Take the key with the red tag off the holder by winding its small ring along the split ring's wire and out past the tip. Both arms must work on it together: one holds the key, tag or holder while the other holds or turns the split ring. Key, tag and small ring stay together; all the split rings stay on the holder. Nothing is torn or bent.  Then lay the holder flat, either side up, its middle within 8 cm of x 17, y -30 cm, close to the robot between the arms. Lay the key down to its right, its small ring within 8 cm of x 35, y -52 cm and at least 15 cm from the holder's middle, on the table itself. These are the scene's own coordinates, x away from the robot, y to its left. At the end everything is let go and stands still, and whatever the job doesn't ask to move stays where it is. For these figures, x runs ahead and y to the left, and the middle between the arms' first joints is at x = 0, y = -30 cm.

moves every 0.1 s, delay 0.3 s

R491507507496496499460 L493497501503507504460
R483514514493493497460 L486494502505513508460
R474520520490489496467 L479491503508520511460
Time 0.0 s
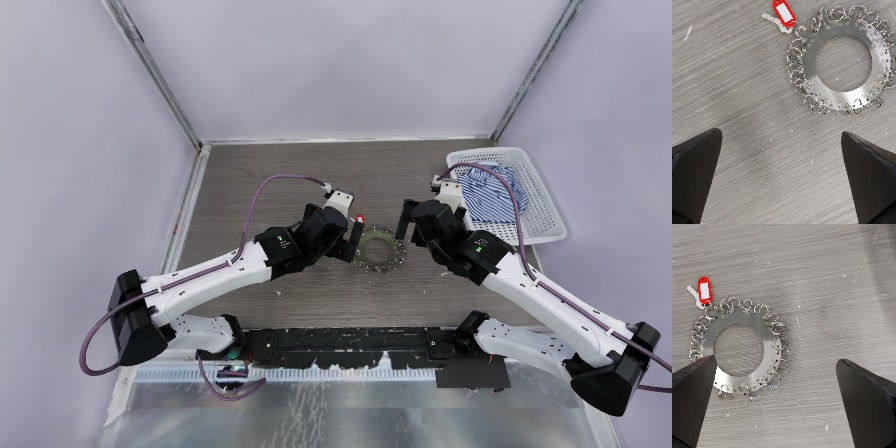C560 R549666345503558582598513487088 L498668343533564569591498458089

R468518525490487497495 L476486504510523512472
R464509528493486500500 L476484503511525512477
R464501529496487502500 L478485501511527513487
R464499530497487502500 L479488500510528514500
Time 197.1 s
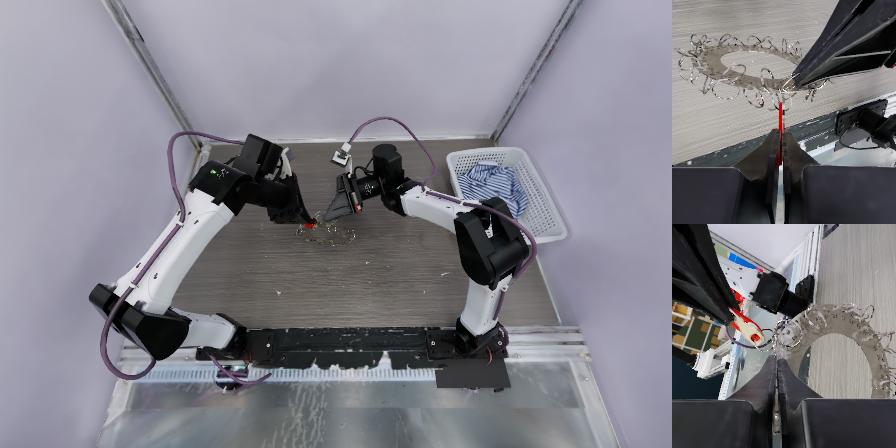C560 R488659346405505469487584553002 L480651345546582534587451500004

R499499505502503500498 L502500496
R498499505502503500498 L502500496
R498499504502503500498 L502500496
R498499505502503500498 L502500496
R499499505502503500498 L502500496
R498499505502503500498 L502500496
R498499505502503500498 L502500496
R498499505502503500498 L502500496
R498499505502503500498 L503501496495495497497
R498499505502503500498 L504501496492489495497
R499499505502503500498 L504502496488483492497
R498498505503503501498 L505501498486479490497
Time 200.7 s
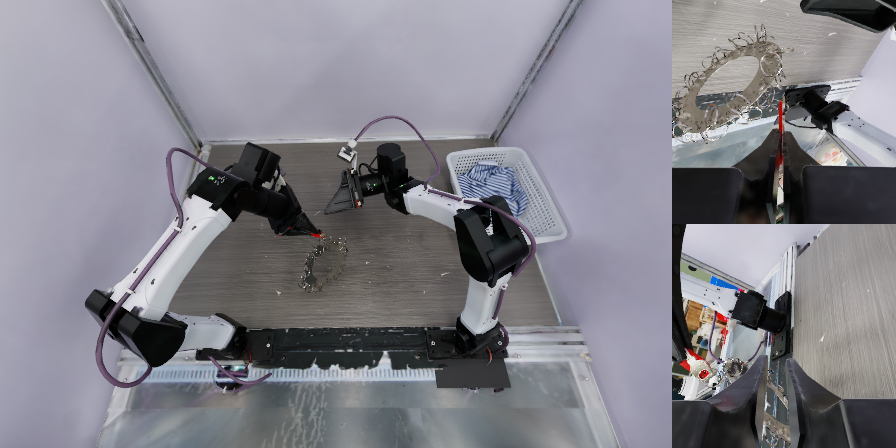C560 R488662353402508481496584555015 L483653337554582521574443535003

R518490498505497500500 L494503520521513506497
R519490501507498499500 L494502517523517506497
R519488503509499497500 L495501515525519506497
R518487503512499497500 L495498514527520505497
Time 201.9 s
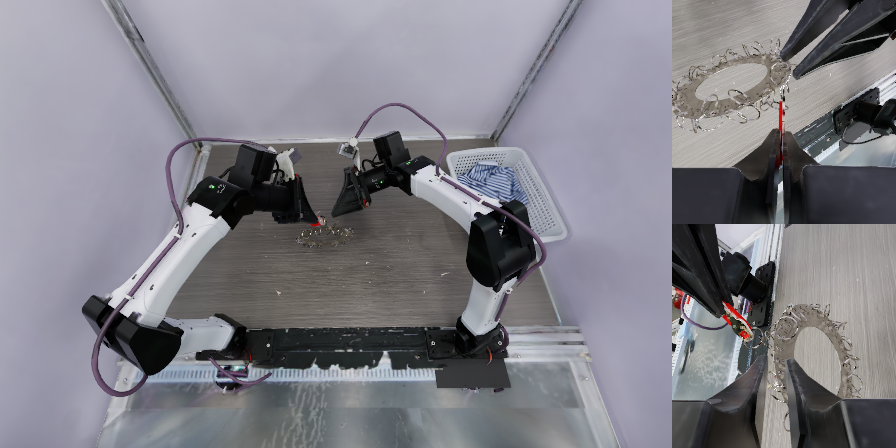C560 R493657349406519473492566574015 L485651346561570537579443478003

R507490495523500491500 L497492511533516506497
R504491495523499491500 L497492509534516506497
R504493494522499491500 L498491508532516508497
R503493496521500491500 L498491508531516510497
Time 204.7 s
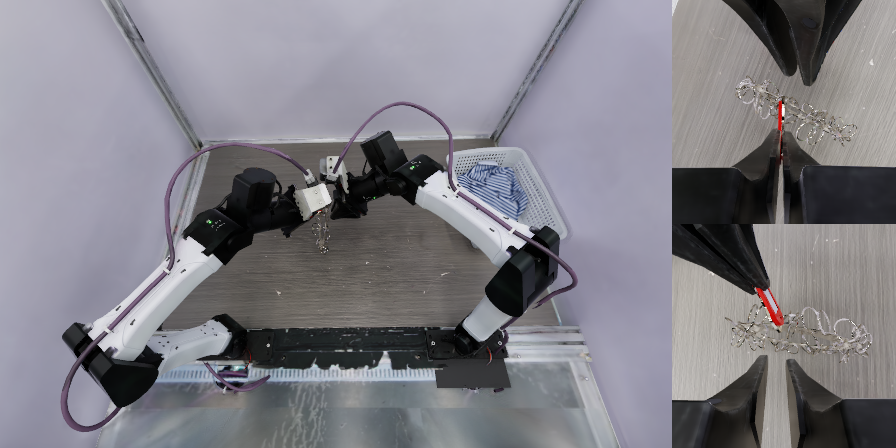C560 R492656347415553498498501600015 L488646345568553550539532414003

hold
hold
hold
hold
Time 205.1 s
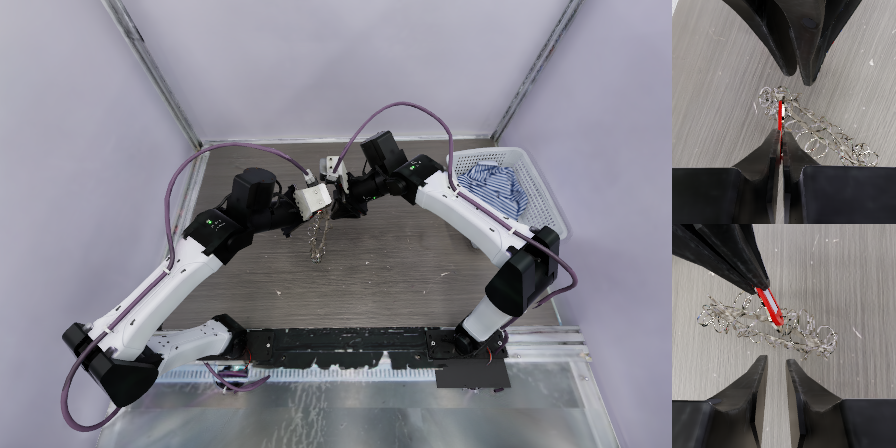C560 R492656347415553498498501600015 L488646345568553550539532414003

hold
hold
hold
hold
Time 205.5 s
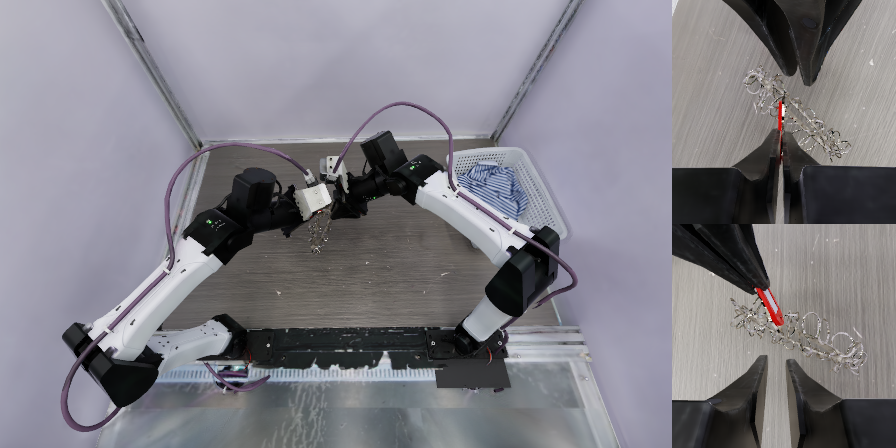C560 R492656347415553498499501600015 L488646345568553550539532414003

hold
hold
hold
hold
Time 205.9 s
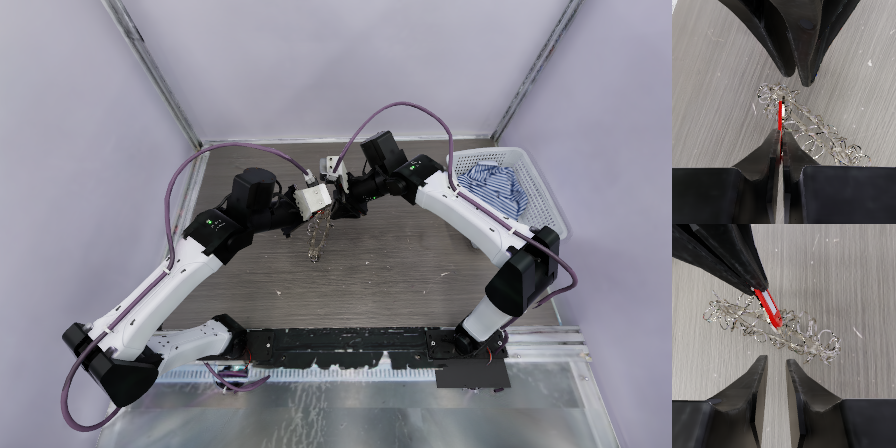C560 R492656347415553498499501600015 L488646345569553550538532413003

hold
hold
hold
hold
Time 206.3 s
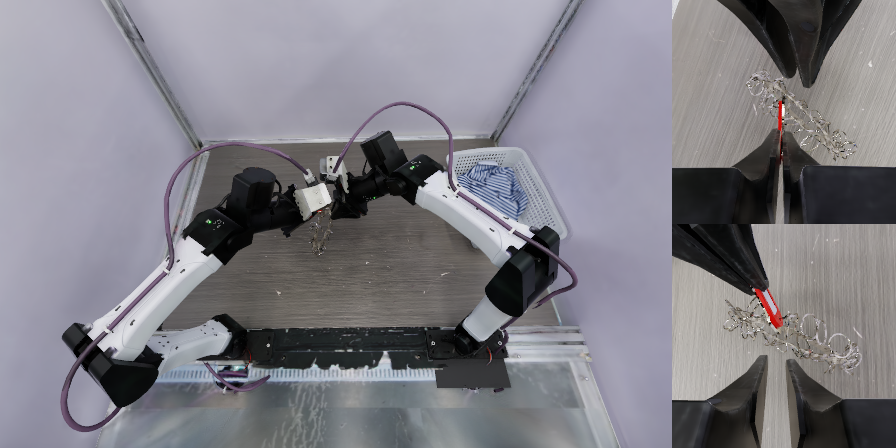C560 R492656347415553498499501600015 L488646345569552550538532413003

hold
hold
hold
hold
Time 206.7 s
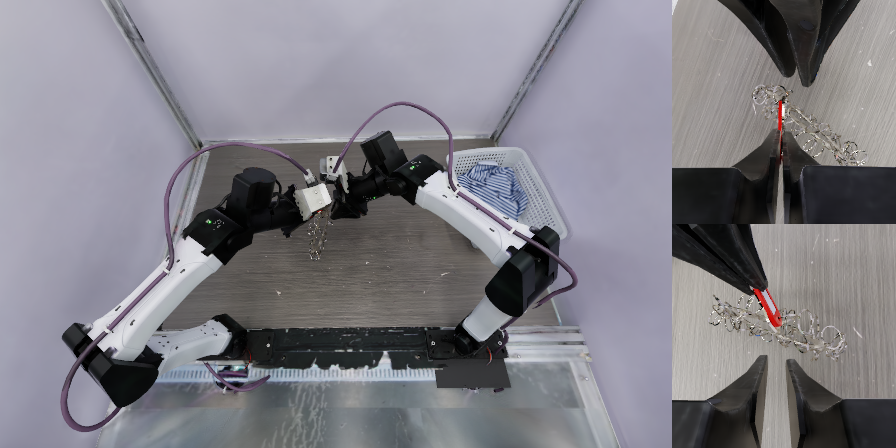C560 R492656347415553498499501600015 L488646345569553550538532413003

hold
hold
hold
hold
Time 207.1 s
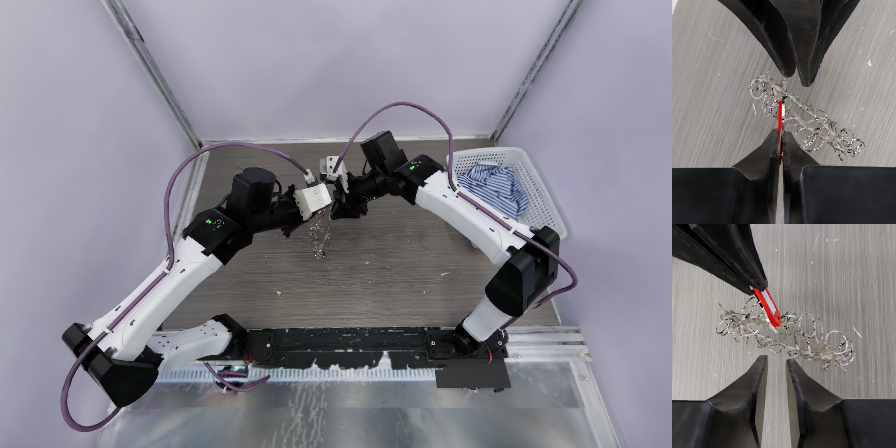C560 R492656347415553498499501600015 L488646345569553550538532413003

hold
hold
hold
hold
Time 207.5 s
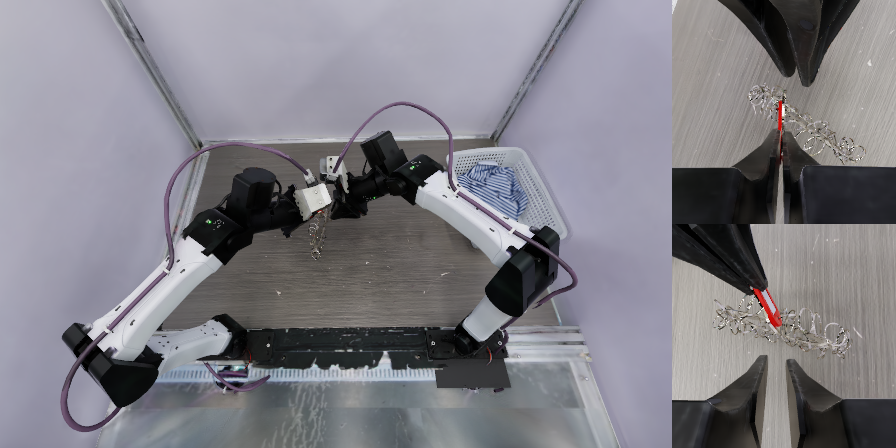C560 R492656347415553498499501600015 L488646345569553550538532413003

hold
hold
hold
hold
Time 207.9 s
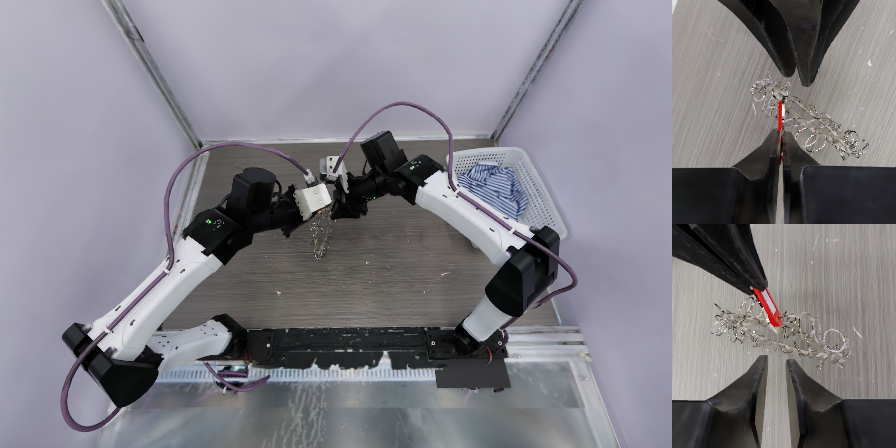C560 R492656347415553498499501600015 L488646345569553550538532413003

hold
hold
hold
hold
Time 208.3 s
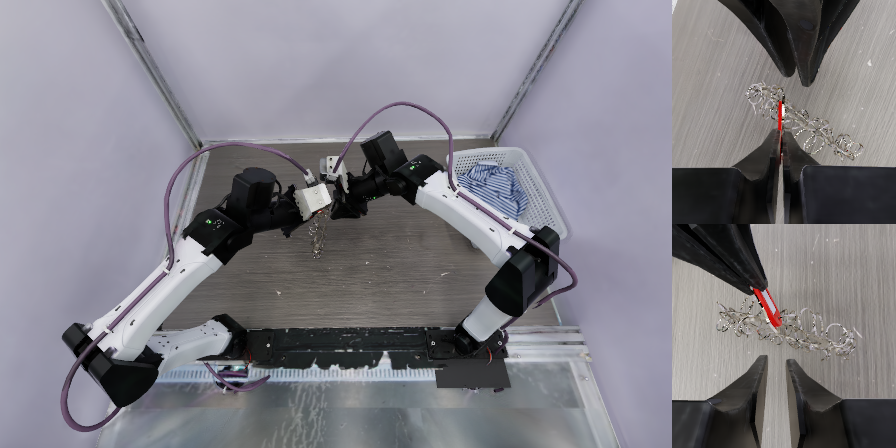C560 R492656347415553498499501600015 L488646345569553550538532413003

hold
hold
hold
hold
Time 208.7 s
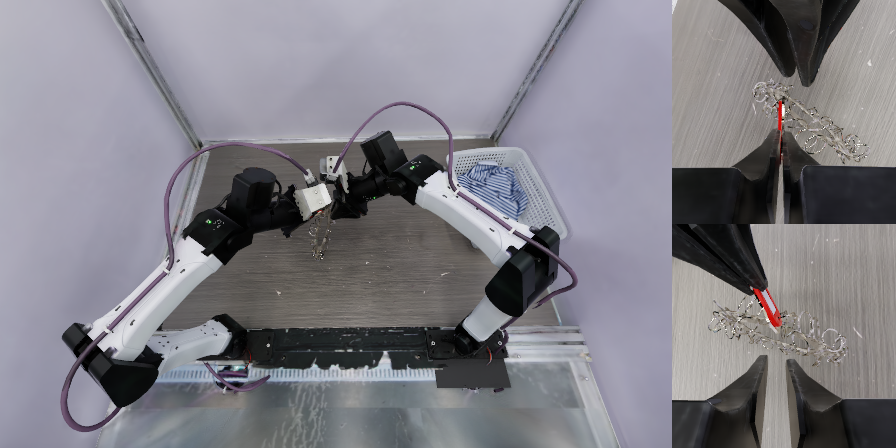C560 R492656347415553498499501600015 L488646345569553550538532413004

hold
hold
hold
hold
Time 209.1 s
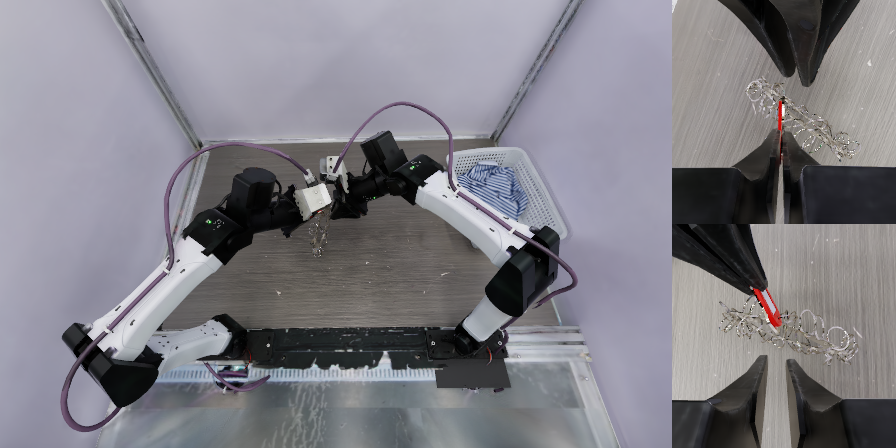C560 R492656347415553498499501600015 L488646345569553550538532413004

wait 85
R497501502494503500500
R495501504487507500500
R493502506481510500500
R493503505477512501500
R492504501481509501500
R493503499487506501500
R492500499493503501500
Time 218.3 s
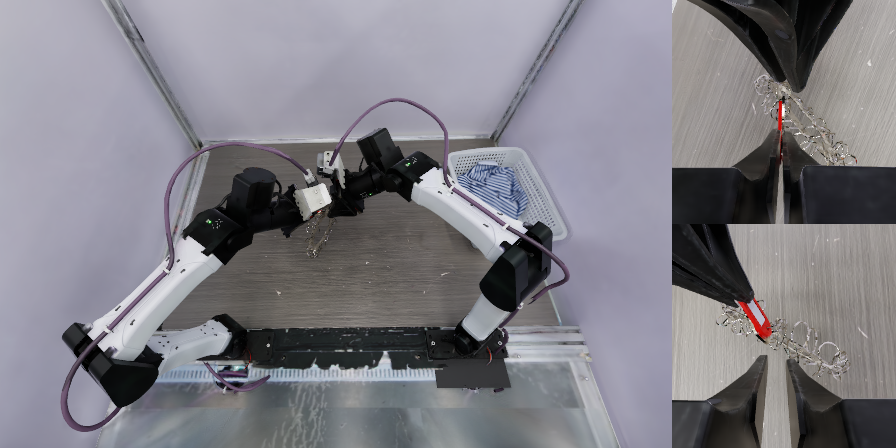C560 R490656348415553498504510599015 L488646345569553550538532413003

R491499500497501502500
R490499500
R490501499
R489500499
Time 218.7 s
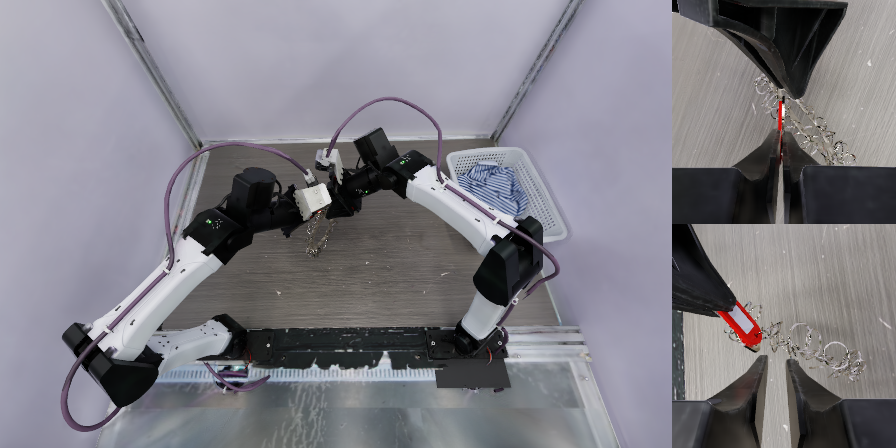C560 R490658349416554497510522597015 L488646345569553550538532413003

R490500498
R492499498
R493498499
R494499499
